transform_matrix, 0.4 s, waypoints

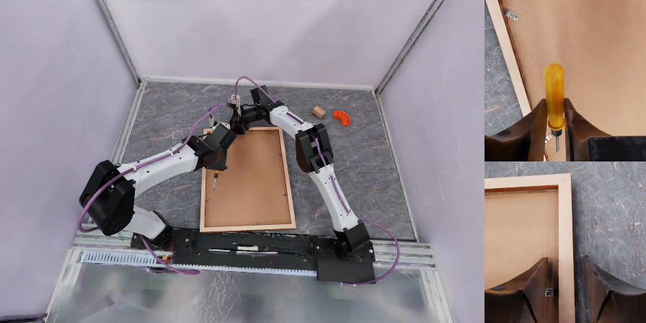R 469 115 28, -10 91 -41, 99 8 -7, 36. L 258 136 104, 52 -4 -85, -9 -100 -1, 16. Camera -166 33 910, 48 2 -88, 6 -100 1
right matrix: 0.030 0.994 -0.102 0.469 0.413 0.081 0.907 0.115 0.910 -0.069 -0.408 0.028; gripper: 0.036
left matrix: 0.846 -0.093 0.525 0.258 -0.085 -0.996 -0.039 0.136 0.526 -0.012 -0.850 0.104; gripper: 0.016

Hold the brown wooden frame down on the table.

right matrix: -0.003 0.997 -0.083 0.475 0.416 0.077 0.906 0.115 0.910 -0.032 -0.414 0.027; gripper: 0.000
left matrix: 0.800 -0.104 0.591 0.279 -0.088 -0.995 -0.056 0.151 0.593 -0.007 -0.805 0.101; gripper: 0.000
